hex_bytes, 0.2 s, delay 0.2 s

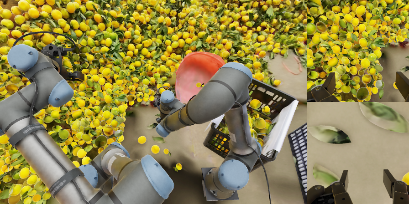R 79 1142 578, 1 100 -1, 84 0 54, 54. L -363 631 525, 1 88 47, 100 -2 3, 87. Camera 1239, 0 84 55, 100 0 0

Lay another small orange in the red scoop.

59C70D7F1800800800641800800800800800800018
